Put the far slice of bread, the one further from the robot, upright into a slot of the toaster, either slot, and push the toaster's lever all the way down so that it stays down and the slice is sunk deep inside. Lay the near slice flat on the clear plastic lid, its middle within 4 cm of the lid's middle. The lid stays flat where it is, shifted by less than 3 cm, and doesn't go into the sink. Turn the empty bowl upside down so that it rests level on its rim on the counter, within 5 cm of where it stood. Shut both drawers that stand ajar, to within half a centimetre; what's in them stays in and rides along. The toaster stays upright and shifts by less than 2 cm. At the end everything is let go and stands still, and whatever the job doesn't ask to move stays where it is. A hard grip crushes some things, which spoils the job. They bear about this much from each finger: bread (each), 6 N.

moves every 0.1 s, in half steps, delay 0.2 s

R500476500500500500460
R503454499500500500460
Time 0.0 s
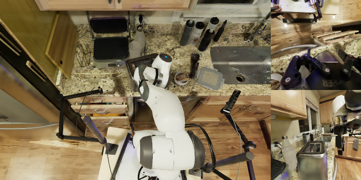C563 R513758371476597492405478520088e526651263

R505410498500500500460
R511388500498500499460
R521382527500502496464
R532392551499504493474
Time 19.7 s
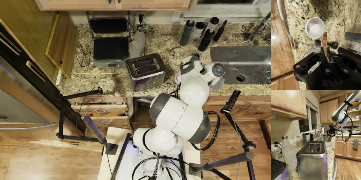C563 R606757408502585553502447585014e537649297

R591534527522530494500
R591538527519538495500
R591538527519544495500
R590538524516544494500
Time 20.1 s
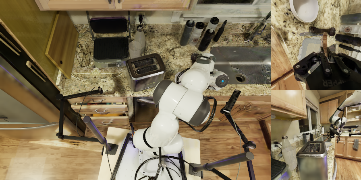C563 R625764413517575564517434573014e541654314

R587536525516544494500
R563526521513532495500
R546518514509522495500
R520504504505510498500
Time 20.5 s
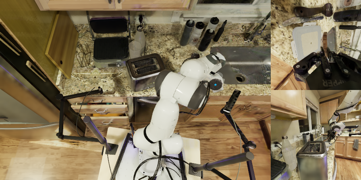C563 R641772417538567563535426558014e544661329

R507496503
hold
hold
hold
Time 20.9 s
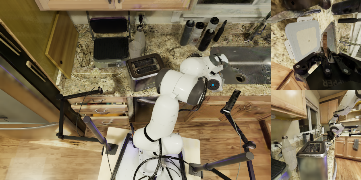C563 R644773418542566563536425555014e544664333

hold
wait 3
R497518501
R497538501
R499554502
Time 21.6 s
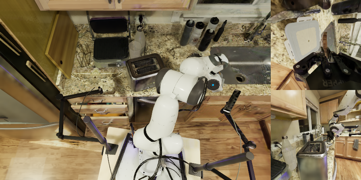C563 R643773418541566563537425554014e544665334

R502552505
R500536504499500497520
R498526499499500497520
R494522489500500500517
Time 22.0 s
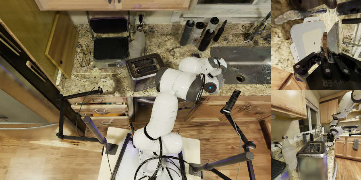C563 R643783418541566563536425555017e545668338

R491526481500500500508
R491532481
R492534488
R487524481
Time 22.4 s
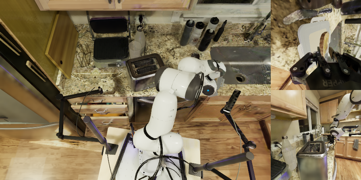C563 R641788415541566563536425555035e544669340

R481512470
R476496465
R478492466
R488496482
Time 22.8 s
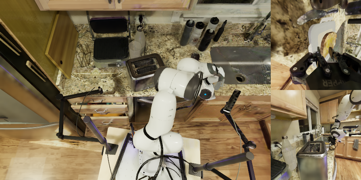C563 R637791410542566563537425555035e543668339

R495500496
hold
R502504501
R503504499
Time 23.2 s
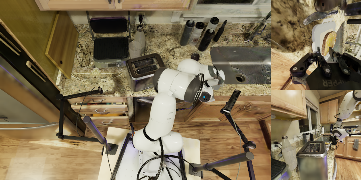C563 R636790408541566563536425555035e542666337

hold
hold
hold
hold
hold
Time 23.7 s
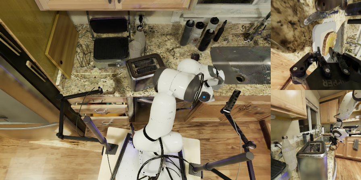C563 R636791407542566563536425555035e542665336

R499476502
R499452502
R485420509497490492491
R472412514493480486491
R447438527488462473493
R434462536486450463500
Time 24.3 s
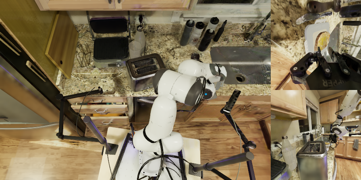C563 R634777410541565564527424559025e541661330

R424482543485444459500
R425476546484442456500
R430476541486440457500
R432482536488440458500
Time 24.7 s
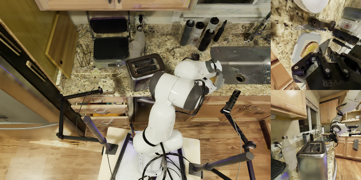C563 R619771419533561572477431569025e537657324

R444492528495438461500
R450496524500436465500
R459506513505432469500
R464510506508430471500
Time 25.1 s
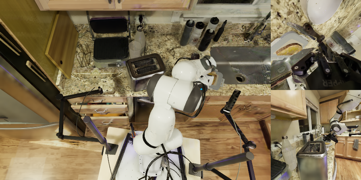C563 R607768427516558580430449550025e536655321

R471516501512430473500
R475520498513428475500
R477520498512428477500
R478520499510428476500
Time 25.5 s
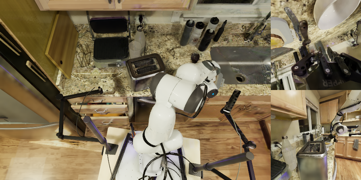C563 R600771428484551585406466503025e539658325

R478520501510430476500
R475520502510430476500
R478518499510432476500
R482518496510436478500
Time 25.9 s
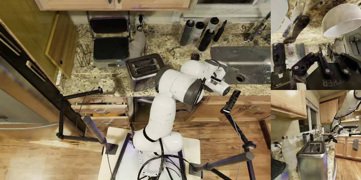C563 R595775428452550572413486452025e545666336

R486512496506454485500
R490510498504468491500
R495502496502486496500
R497500497
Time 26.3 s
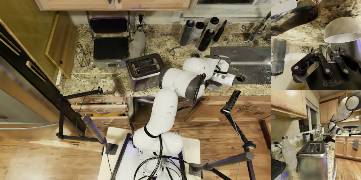C563 R592778428436553556435500424025e549674343

R498500495
R497500497
R497498497
hold
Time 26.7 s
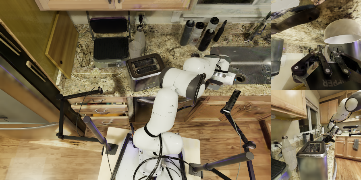C563 R592778428435553554436500423025e550674344

hold
hold
hold
hold
R500514500
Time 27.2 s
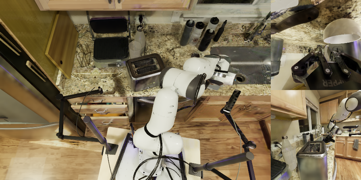C563 R592778428435553554436500423025e550675344

R500528500
R501542503
R503542503
R503528503501500498475
R503516503501500498475
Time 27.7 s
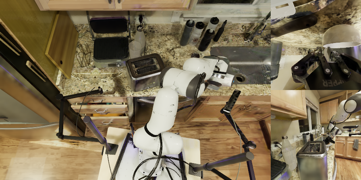C563 R591784428434553554436499423025e551677345

R505504504500500500478
R503504503500500500488
R504504502502500501495
R502504501502500501495
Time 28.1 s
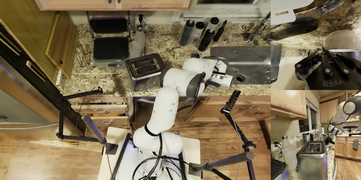C563 R591786428434553553437499423006e551678346

R502504501500500500495
R502504501
R502504501
hold
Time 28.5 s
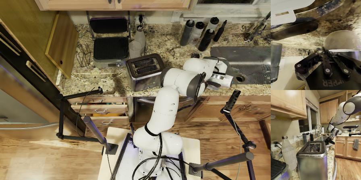C563 R591786428434553554437500423006e552678347

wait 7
R500484500499502502495
R499466497496504505495
R492460494482516521495
R487466490472528534495
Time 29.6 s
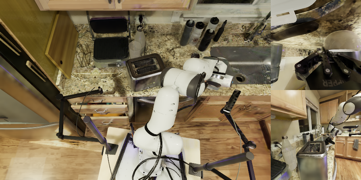C563 R592785428435553554435498424006e551678346

R481480487464536547495
R479480489455544557495
R479472489454546561495
R480472487455546559495
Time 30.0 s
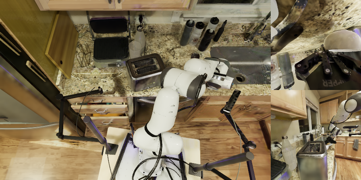C563 R589782426433547557426456449006e551675343

R480476487454546561495
R481480489454544561495
R480480491456542561495
R479482489455540563495
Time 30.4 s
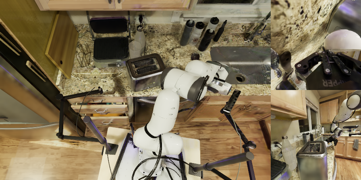C563 R585779422434540563446416496005e550671340

R480484487456540566495
R482484490458538567495
R482488490459536569495
R481490489461534570495
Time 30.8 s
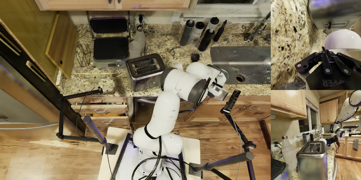C563 R581778420436532570495408538005e550669337

R481492489462534571495
R481492489463534573495
R482494490465532574495
R482498490467532575495
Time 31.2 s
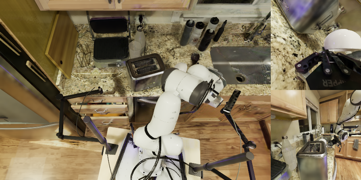C563 R577779417441523577551436558005e551668336

R484498491469532576495
R482498490469532576495
R484498491470532574495
R484498491470532574495
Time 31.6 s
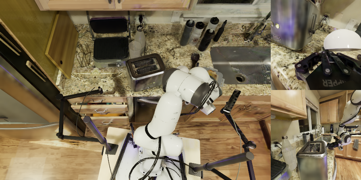C563 R574782414450514585585492551005e552667335

R487498494475526561495
R489498495482520547495
R498504499491510526495
R499510502498504510495
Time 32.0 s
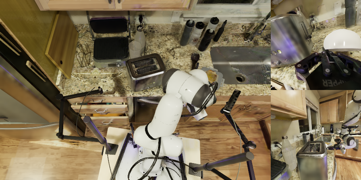C563 R571784412461512591586540531005e552666333

R501504503
hold
hold
hold
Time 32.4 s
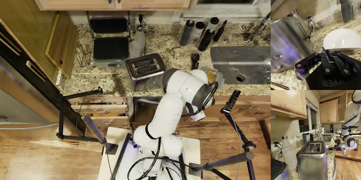C563 R571786412462512592585544529005e552667334

hold
hold
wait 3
R498498499498500499530
R495498496496500498530
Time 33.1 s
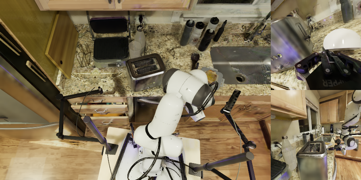C563 R571786412462512592585544529005e552666333

R494508489488496493528
R494520484481492489519
R497522481477490488509
R499522482477490488500
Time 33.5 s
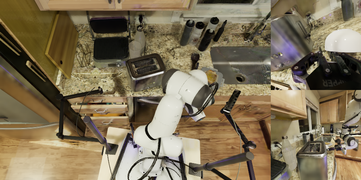C563 R570788410461521590586543528035e550664331

R498524479475490487500
R497524481475490487500
R496518479477492488500
R497514477479494489500
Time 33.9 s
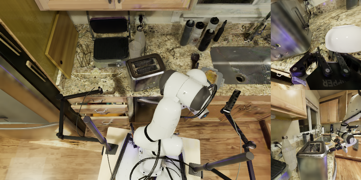C563 R569793406458539582588539526035e547661327

R497508472479498489500
R494502469479498489500
R494476469478498481500
R498454471476498474500
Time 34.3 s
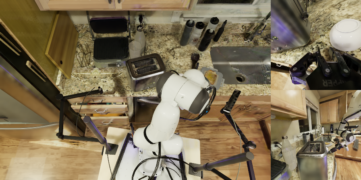C563 R569795401461555574591535523035e543656318

R498446479480500476500
R495460482484500482500
R499490488492498492500
hold
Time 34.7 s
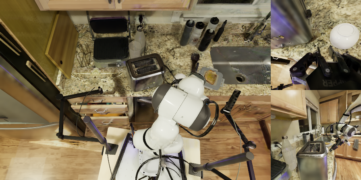C563 R569786396471570565596523519035e539650303

R500504500
R502504501
hold
hold
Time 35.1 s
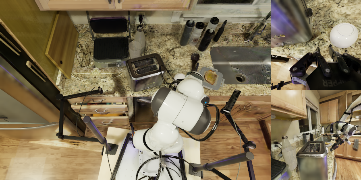C563 R569785396471570565596522519035e538649300

hold
hold
hold
hold
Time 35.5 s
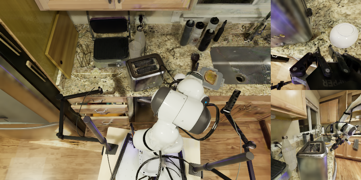C563 R569785396471570565596522519035e538649300

R485498494497490497500
R472496490494478493500
R445490480490462487465
R431486474490452483465
R419486466487446479468
R419486465488444477478
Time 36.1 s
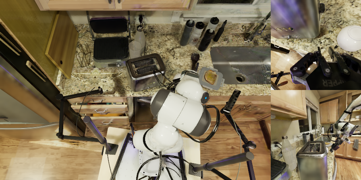C563 R559784393462576552589515543023e537649296

R419486465488444477488
R419486465488446477500
R421486461487446475500
R422486459488446473500
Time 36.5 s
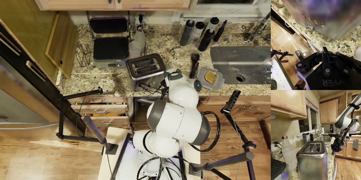C563 R541782386458586528564507576000e533648287

R425488456489448471500
R431490454489448471500
R437494455488448468500
R441498456488450467500
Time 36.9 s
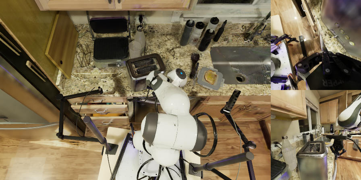C563 R525780377469595505529504596000e529648280

R447510461490452463500
R453520464493452462500
R463546471494454460500
R467564475494454458500
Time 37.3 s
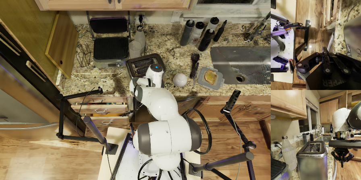C563 R513782368495599491492509599000e524648279

R463586490499452462500
R457592503503448469500
R453604508503444477500
R449610506504442482500
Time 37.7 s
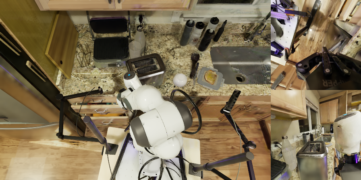C563 R504797364525596492460518590000e519649295

R448614508504442491500
R449618512504438495500e501574667
R437622518503438497500e484590657
R427622527505440498500e463602639
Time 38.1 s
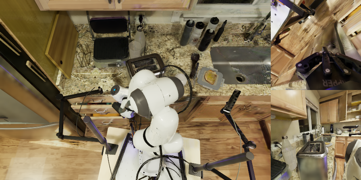C563 R495819364534594505428522566000e517659325

R420610537509452500500
R421592540508458501500
R425586537508462501500
R429586532508466501500
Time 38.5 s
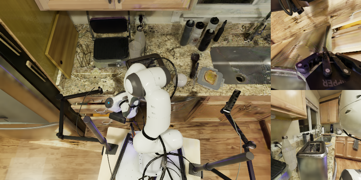C563 R479842370530593521408522534000e510678348

R446564524507478503500
R462542516505486502500
R483514508502494501500
R493502501
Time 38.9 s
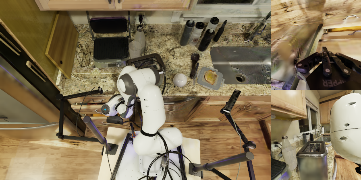C563 R469856375525592530404520517000e503691356

R498496499
R497496501
R498496499
R496496498
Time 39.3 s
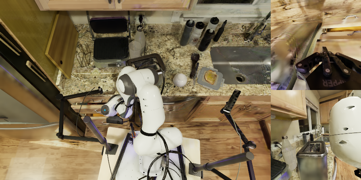C563 R468857375525592531404520517000e502693356

R496496498
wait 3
R492500514507494499500
R485500530515486496500
R479502543523482493500
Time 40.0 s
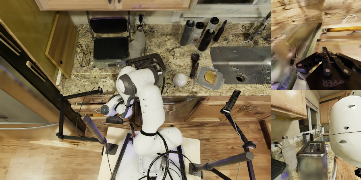C563 R468856375524592532403520516000e501693356

R479506543524482491500
R484506547523482493500
R487502555520484494500
R493502545516486494500
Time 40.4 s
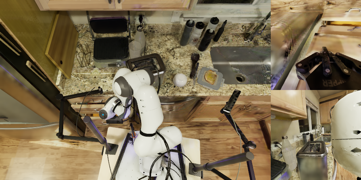C563 R464857383525584549403525506000e496695355

R494502534514488493500
R495502517508494497500
R496502509
R498500510
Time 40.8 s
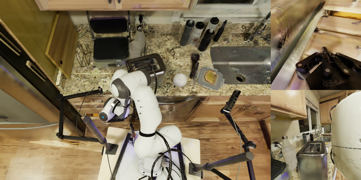C563 R463857389524578557404529501000e493697354

R500500509
R500500509
R499500508
R499500508
R499500508
R499500508
R499500508
R499500508
R499500508
R499500508
R497510492493498497500
R496520474484494493500
R494550454475502493500
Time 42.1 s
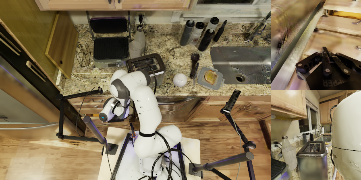C563 R463857389524579557404529500000e492698355

R496574444472508494500
R494594445475512498500
R493598447480516500500
R491600466487516501500
